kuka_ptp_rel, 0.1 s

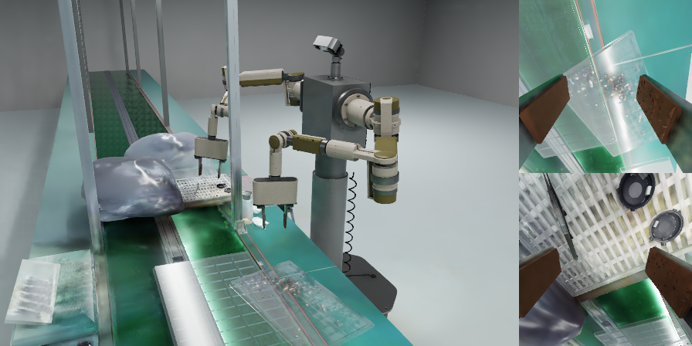R joints -7 54 -103 -102 -86 8, 483 -255 199, 9 -2 -100, -86 51 -9, 82. L joints 6 35 -118 -84 87 42, 401 341 208, 0 0 -100, -97 25 -1, 66. Camera 944 1678 924, -32 -88 -34, -94 34 0

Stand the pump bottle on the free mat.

R: PTP_REL {A1 1.37, A2 -0.15, A3 -3.60, A4 -0.02, A5 -0.07, A6 6.04}
R: GRIP(82.1)
L: GRIP(65.9)
